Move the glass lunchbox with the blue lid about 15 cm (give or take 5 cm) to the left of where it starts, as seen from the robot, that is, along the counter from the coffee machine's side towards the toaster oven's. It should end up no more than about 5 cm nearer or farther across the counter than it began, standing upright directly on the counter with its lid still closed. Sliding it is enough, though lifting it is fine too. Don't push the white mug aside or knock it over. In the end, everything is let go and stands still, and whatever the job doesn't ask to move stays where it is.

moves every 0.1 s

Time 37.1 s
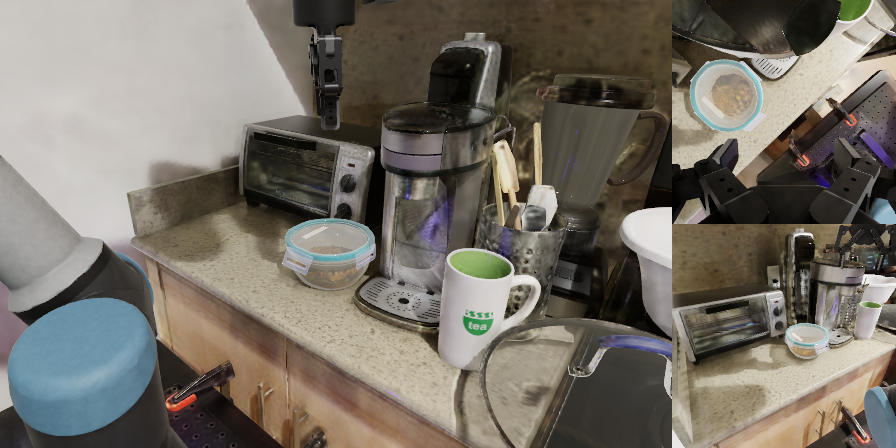C523 R500521393504600502510502400085

R499504500499494499460
R498508501497489498460
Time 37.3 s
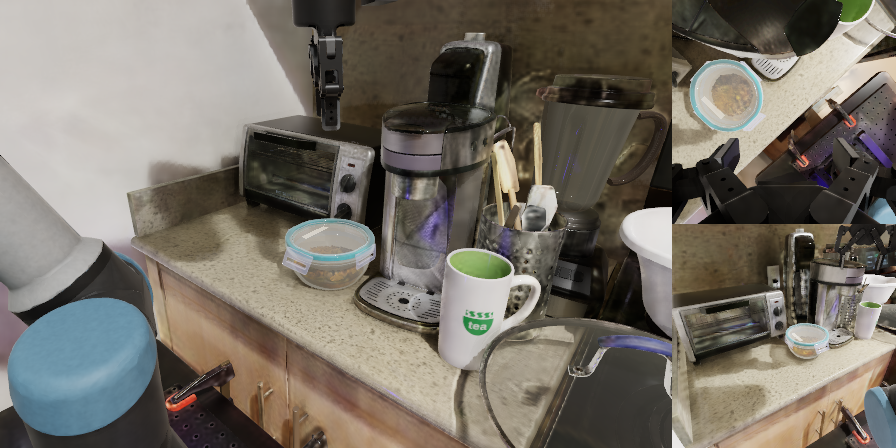C523 R500521393504600502513501401075

R497517502494476495460
R496524502492467494460
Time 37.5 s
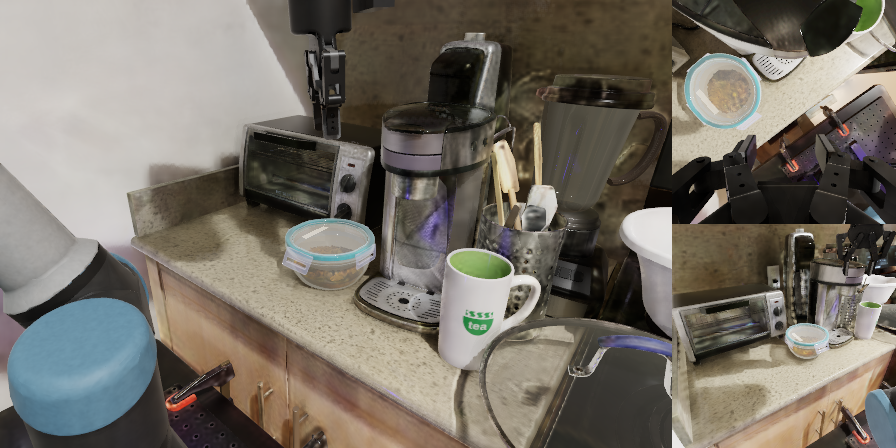C523 R500524393508600499527497404047

R496531503490458493471
R497532503489456492484
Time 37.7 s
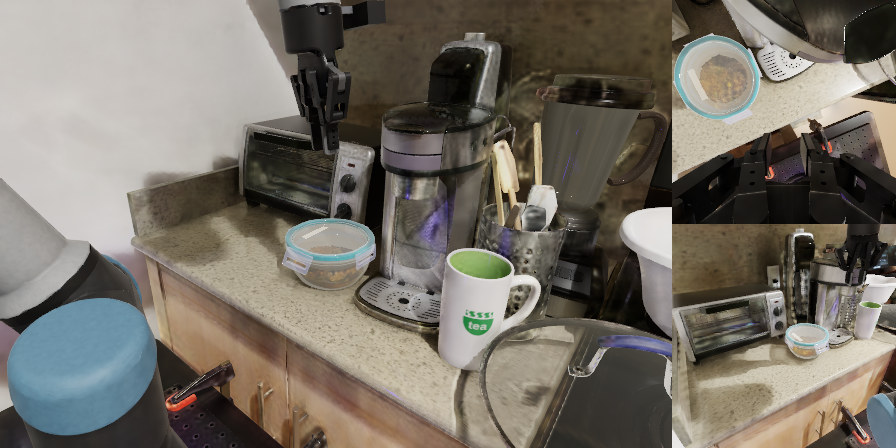C523 R500529394513599496551490415026

R499533504489454492500
R501533503489454492500
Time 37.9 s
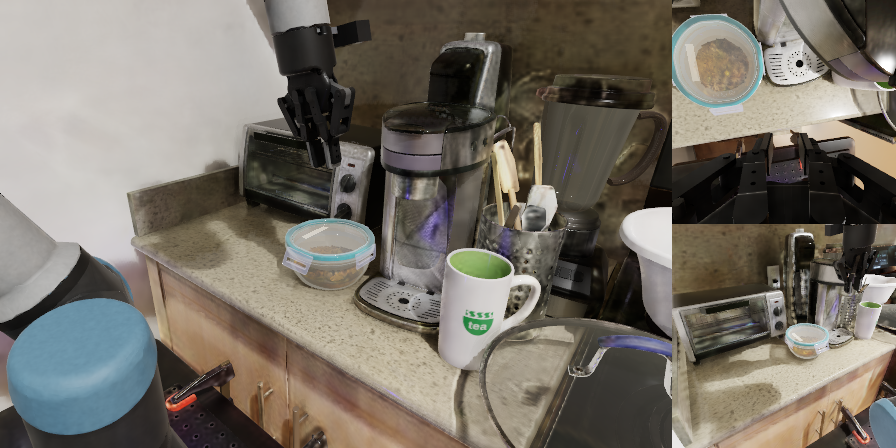C523 R500535394520598494572481433025

R503533504489454492500
R504533504489455492500
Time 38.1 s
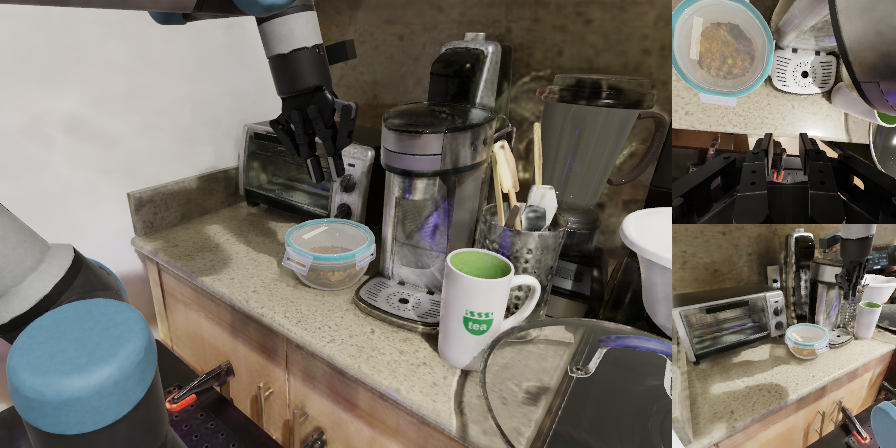C523 R501540395527596494586473458025

R507533504489455492500
R509533504488455492500
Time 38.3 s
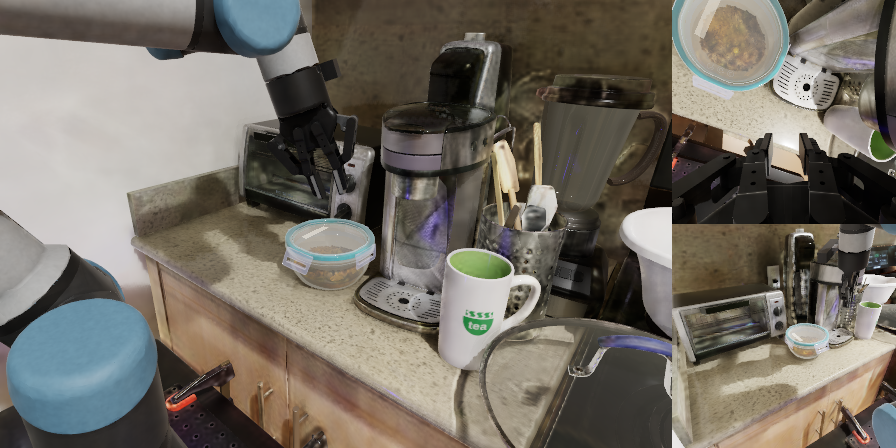C523 R503546396533594496593466485025

R511533505489454491500
R512533505489454491500
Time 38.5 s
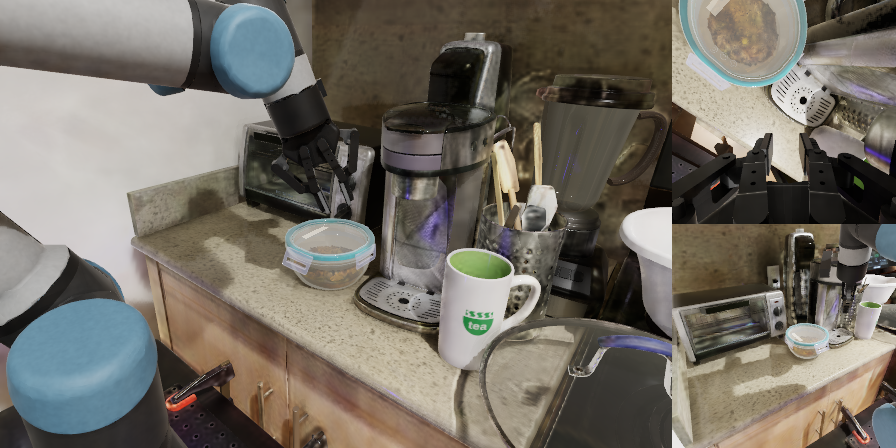C523 R505551397540592500591461514025

R515533505489455492500
R517533505488455492500
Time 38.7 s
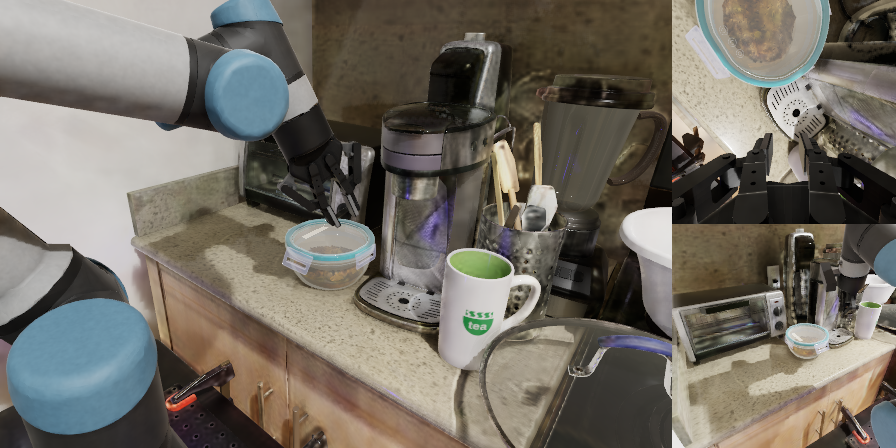C523 R508557398544590506581458541025

R517531504489460493500
R515529504491463494500
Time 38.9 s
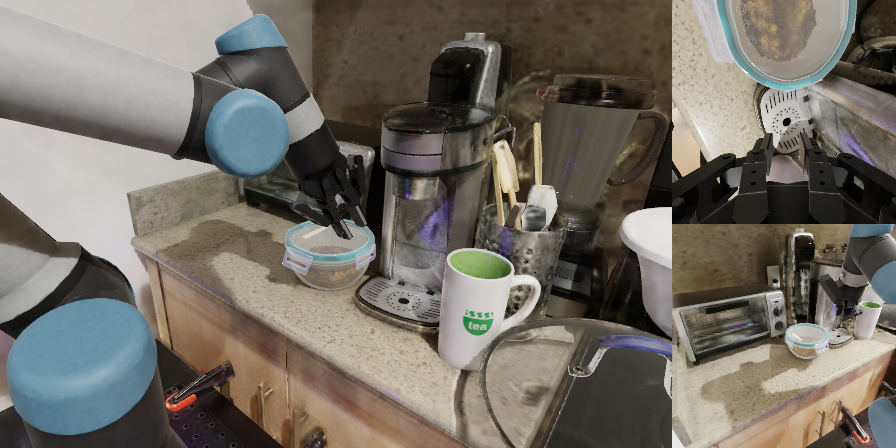C523 R511561399546588511565458563025

R511521502494474496500
R508516502495481497500
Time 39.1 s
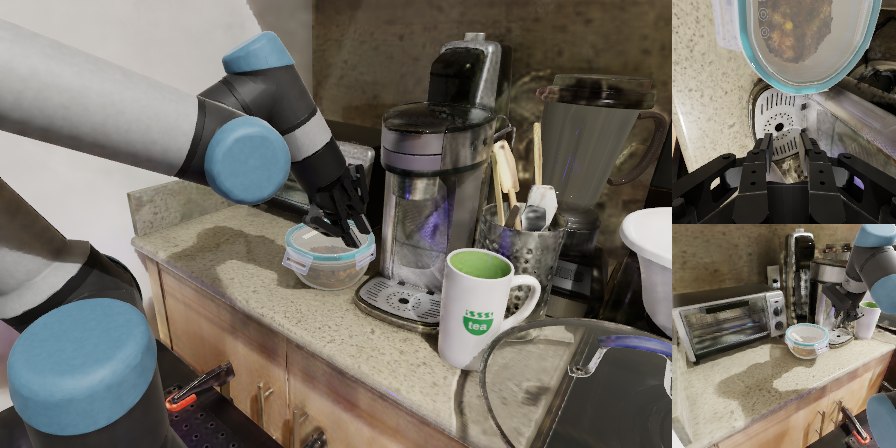C523 R513565400547587516552458574025

R503509500497492499500
R501507499498497500500
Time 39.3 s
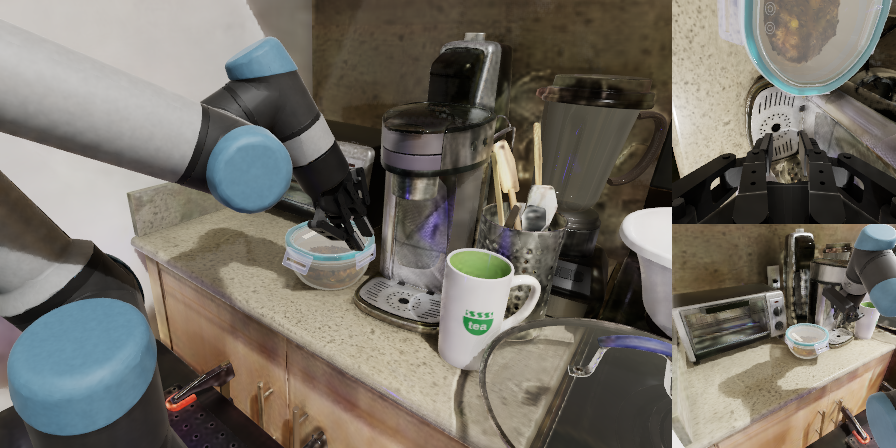C523 R514566400547587517548459577025

R498504498
R499503499
R498503499
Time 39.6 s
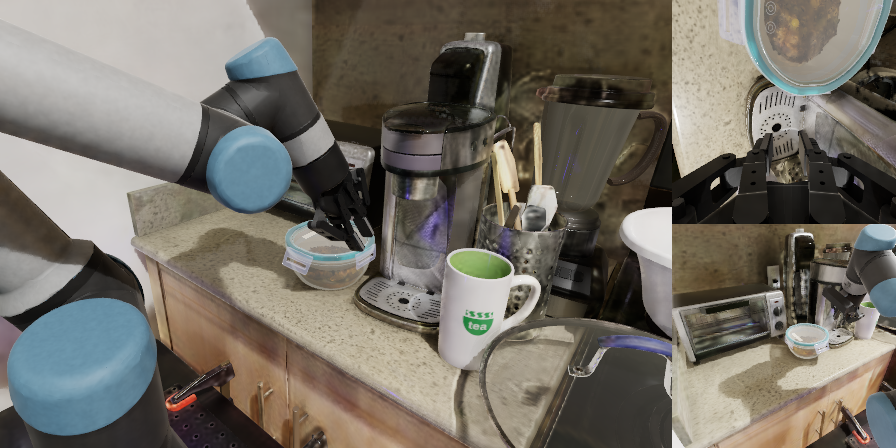C523 R514566400547587516549459577025

R498503499
R499502499
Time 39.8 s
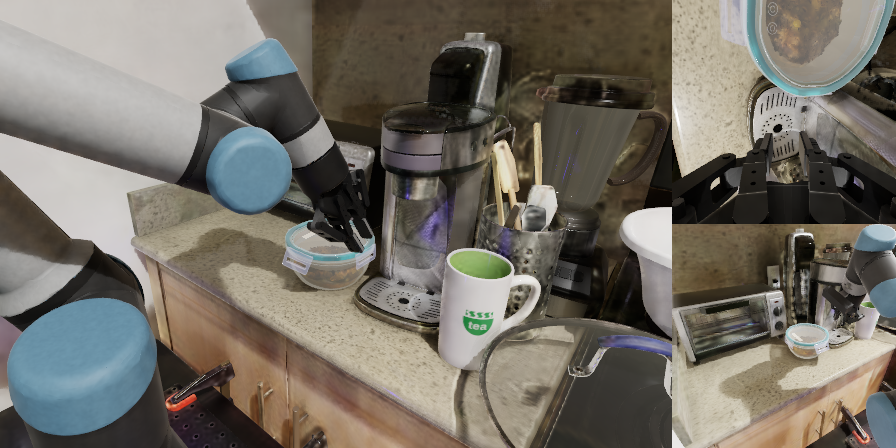C523 R514566400546587516549460577025

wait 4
R501503501
R502506502
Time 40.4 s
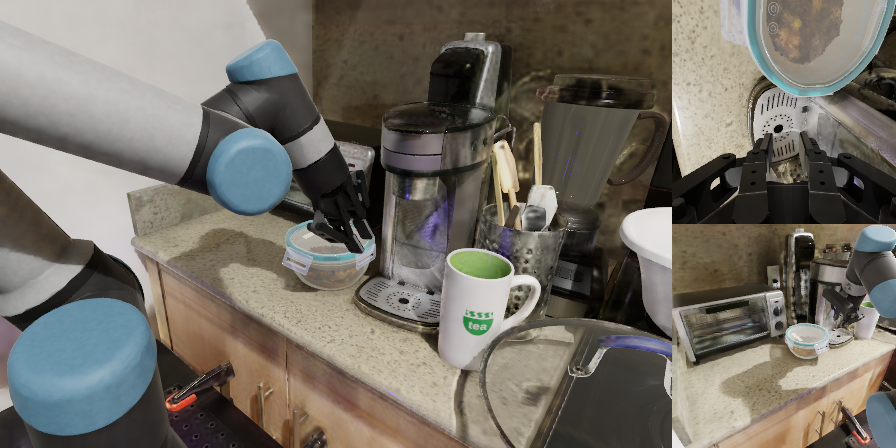C523 R514567400546587516549460577025

R506514506
R509519508
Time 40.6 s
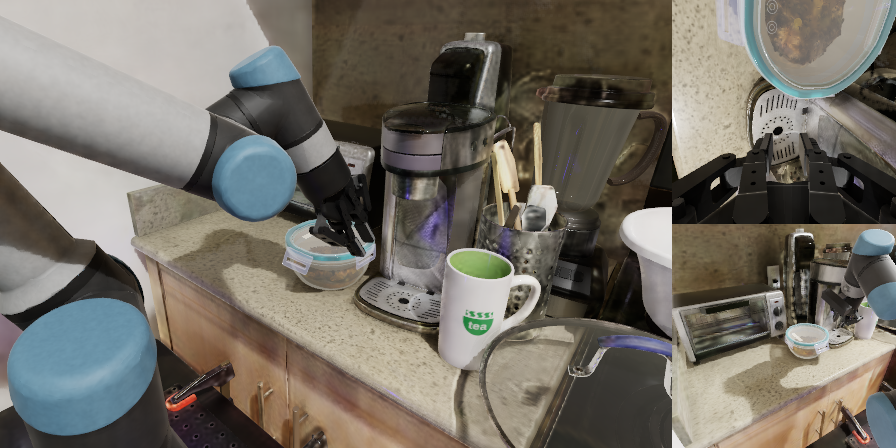C523 R515569401546587516549460577025

R511525511
R511526511
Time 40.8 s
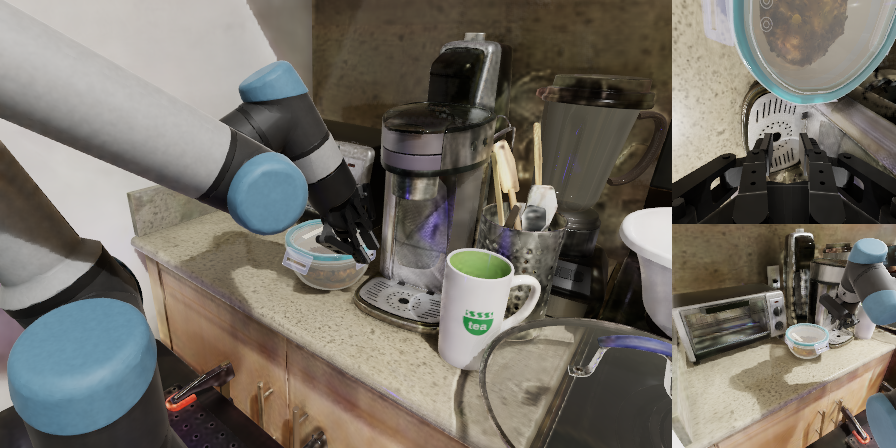C523 R517574403546587516549460577025

R510524512
R509520512
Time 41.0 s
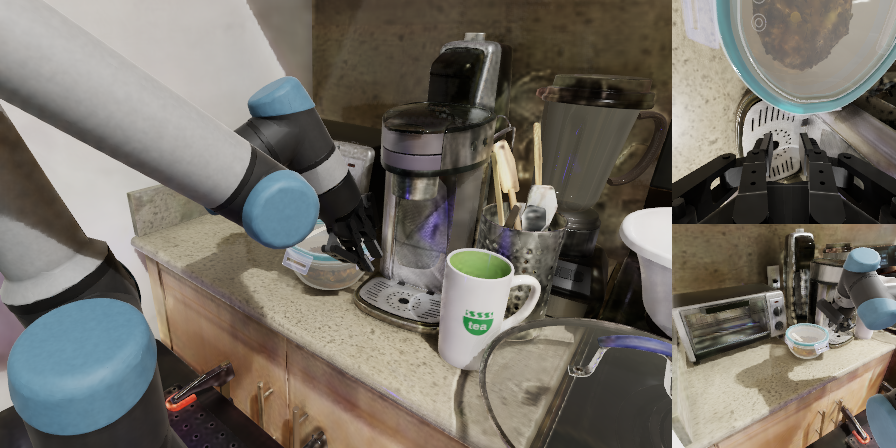C523 R519578405546587516549460577025

R504512512
R501507513
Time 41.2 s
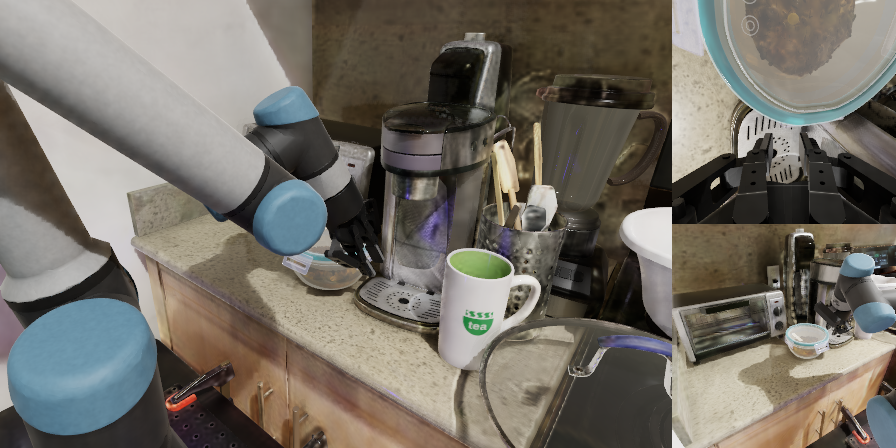C523 R520581407546587516549460577025

R497501514
R495499514
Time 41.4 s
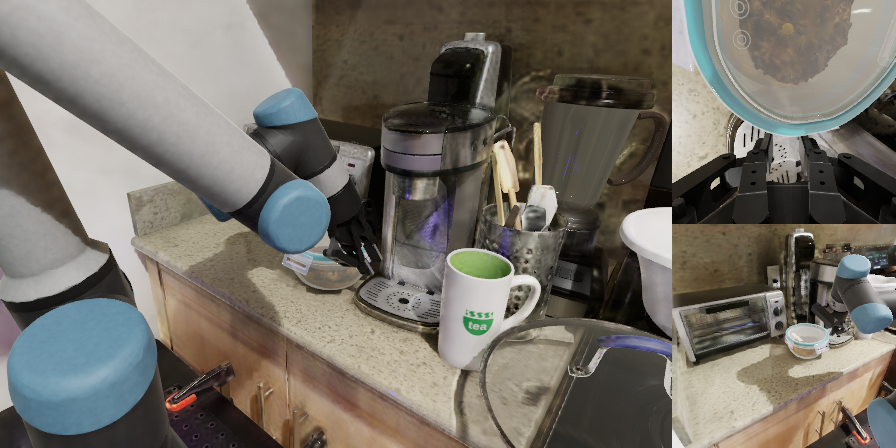C523 R519581409546587516549460577025

R488498516
R484498517
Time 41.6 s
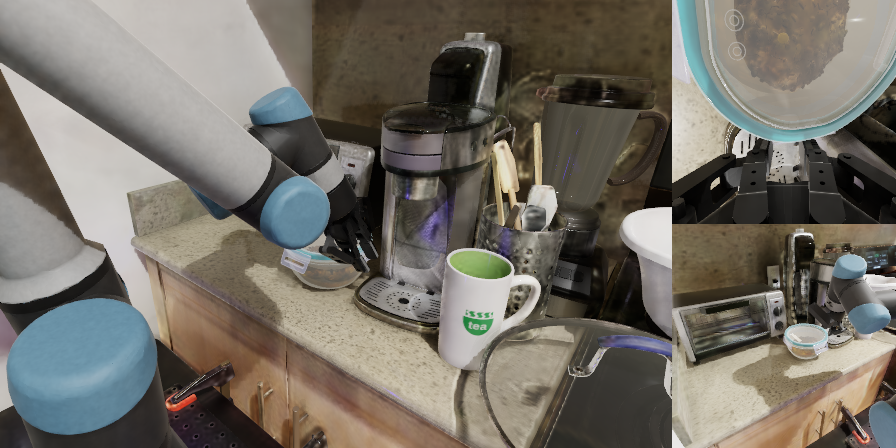C523 R517581411546587516549460577025

R478498520
R476498521
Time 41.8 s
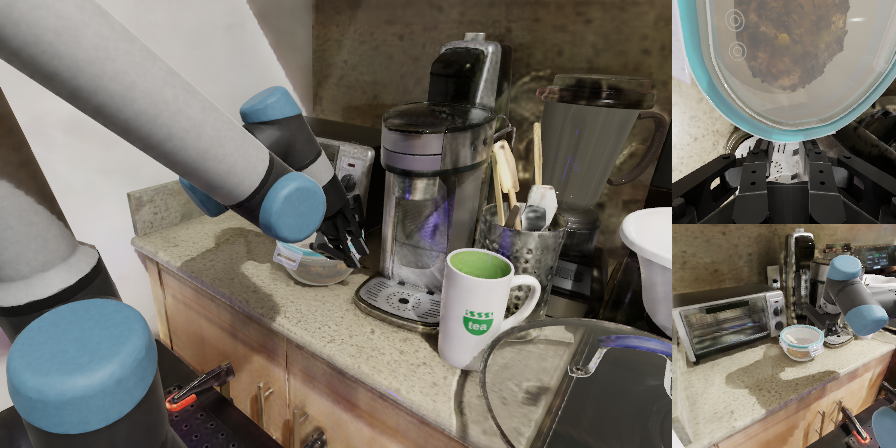C523 R513581415546587516549460577025

R474498523
R474499523
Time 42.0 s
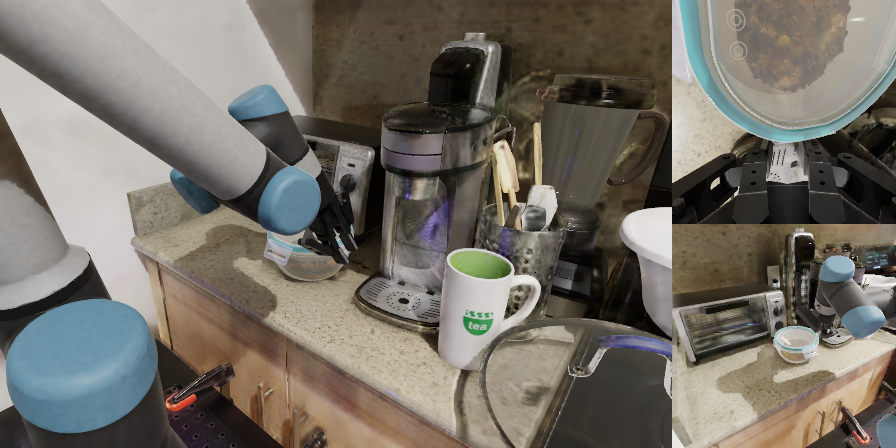C523 R508581418546587516549460577025

R474499523
R474499522
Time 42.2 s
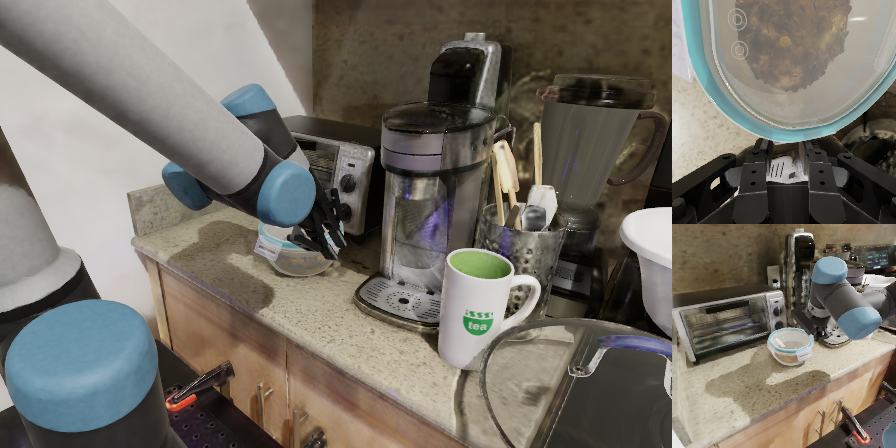C523 R503581422546587516549460577025

R474498522
R473498522
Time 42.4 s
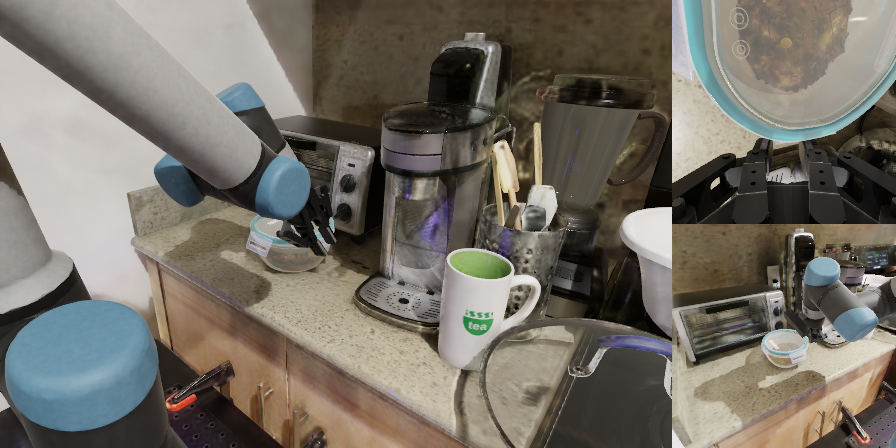C523 R499581426546587516549460577025

R474498522
R476499521
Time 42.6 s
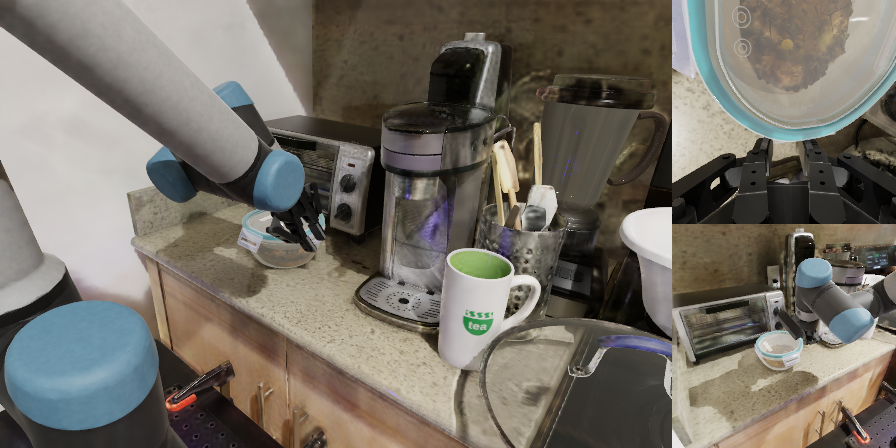C523 R494581429546587516549460577025

R483499516
R488499512
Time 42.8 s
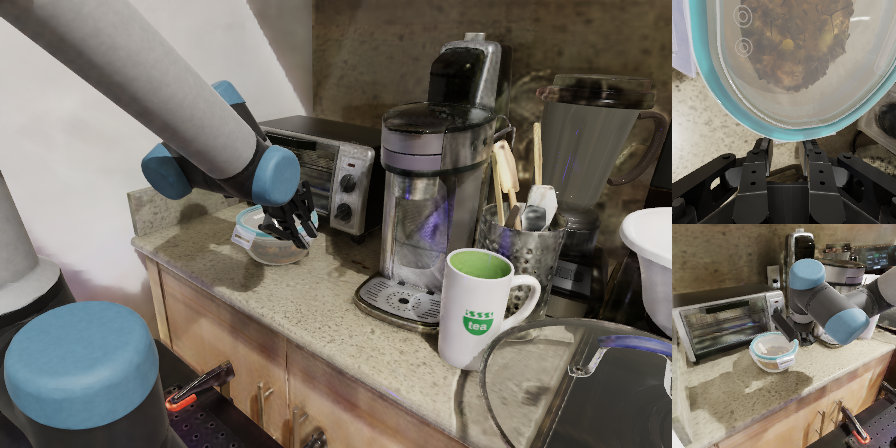C523 R491581432546587516549460577025

R494499506
R497499504
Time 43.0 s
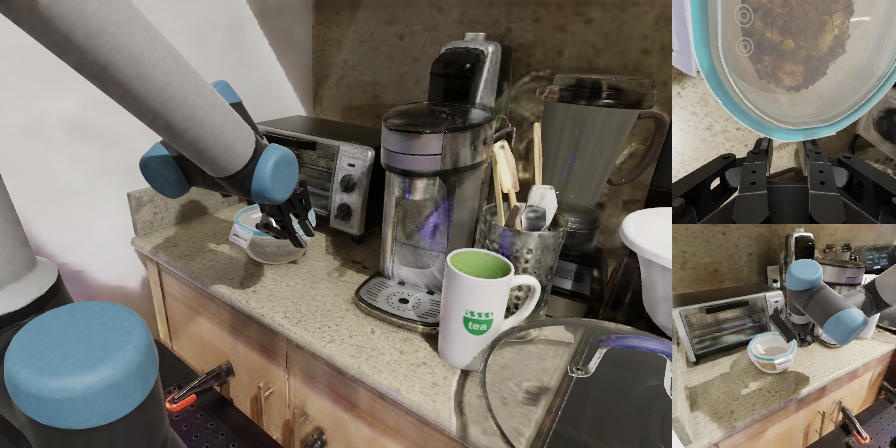C523 R490581433546587516549460577025

R500499502
R500499502
R500498502
R500499502
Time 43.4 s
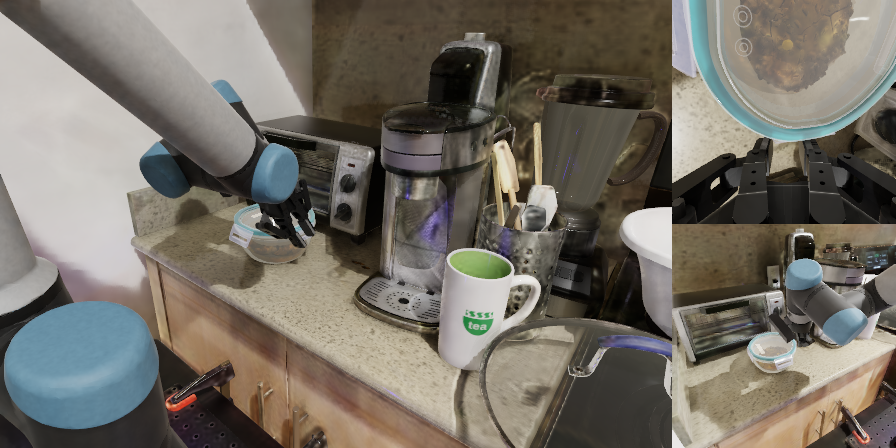C523 R490581433546587516549460577025

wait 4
R502499498
R504498496
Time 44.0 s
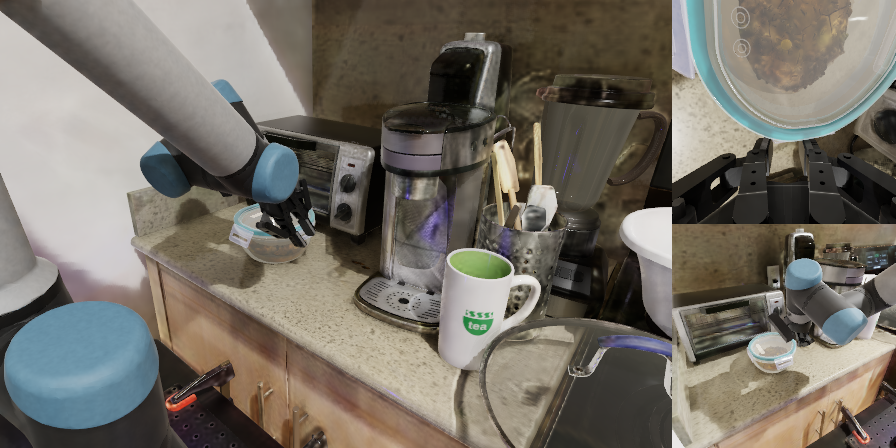C523 R490581433546587516549460577025

R507490492501500501540
R508482489501500501540
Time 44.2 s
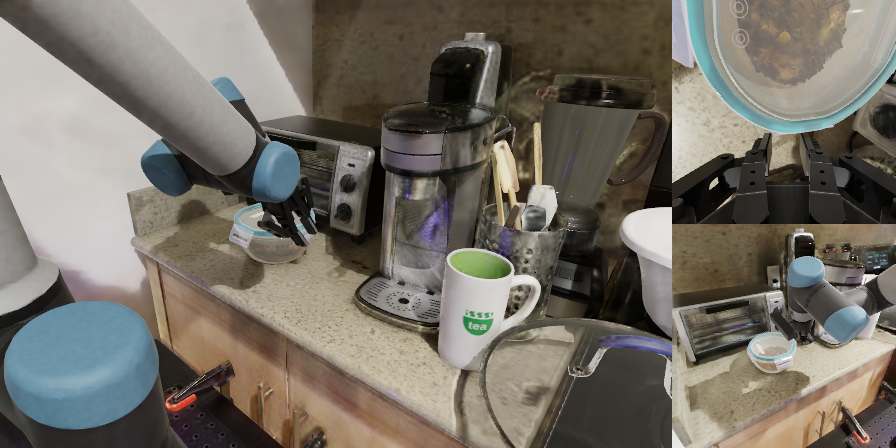C523 R491579432546587517549460577033

R505464486500500500540
R501452487500500500540
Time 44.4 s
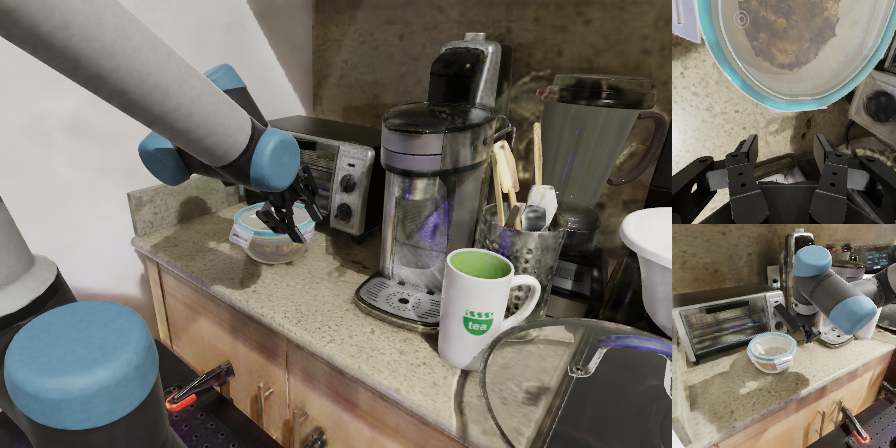C523 R492573429546587517549460577056

R498443489500500500534
R497444490500500500523
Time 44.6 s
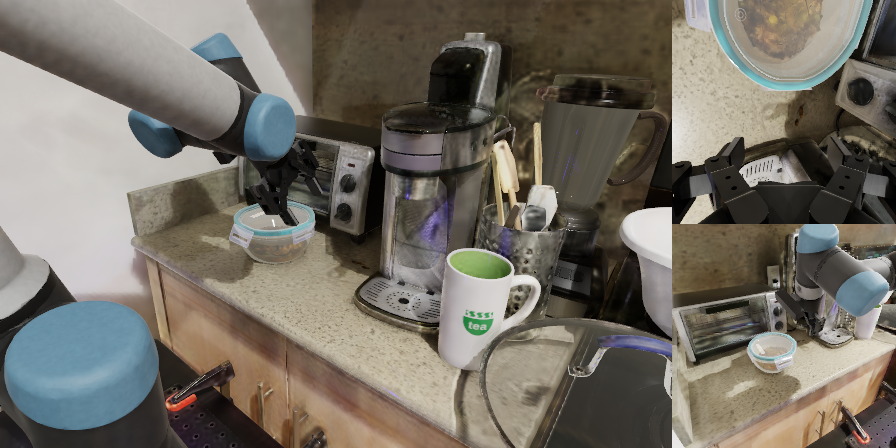C523 R491562428545588517549460577079

R498456492500500499511
R499468493
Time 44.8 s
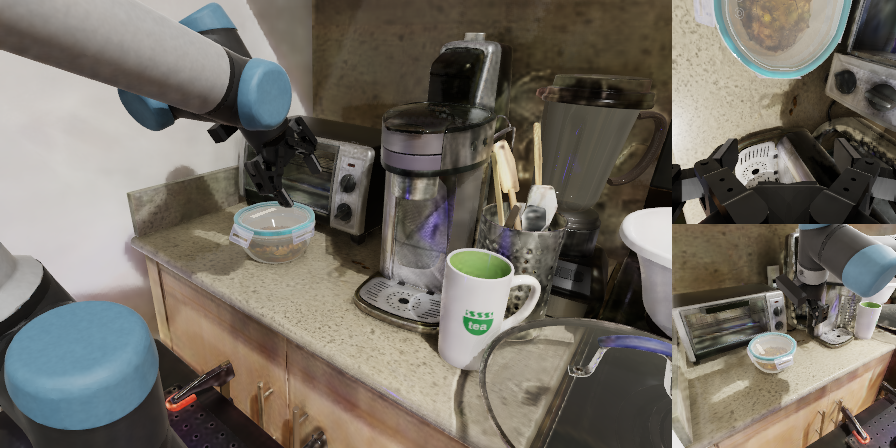C523 R491555426546587517549459577085

R500486497
R501493498
